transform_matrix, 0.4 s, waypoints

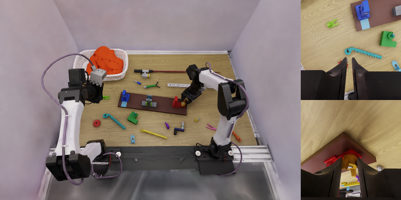R 307 -178 38, -4 7 -100, -76 -65 -2, 28. L 250 293 211, 59 -25 -77, -40 -92 0, 10. Camera -183 49 938, 49 -1 -87, -1 -100 1
right matrix: 0.644 -0.764 -0.039 0.307 -0.761 -0.645 0.072 -0.178 -0.080 -0.017 -0.997 0.038; gripper: 0.028
left matrix: 0.703 -0.395 0.591 0.250 -0.302 -0.919 -0.255 0.293 0.644 0.001 -0.765 0.211; gripper: 0.010

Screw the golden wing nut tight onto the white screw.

right matrix: 0.516 -0.855 -0.060 0.304 -0.850 -0.519 0.094 -0.178 -0.112 0.002 -0.994 0.035; gripper: 0.000
left matrix: 0.703 -0.396 0.591 0.250 -0.302 -0.918 -0.255 0.293 0.644 0.000 -0.765 0.211
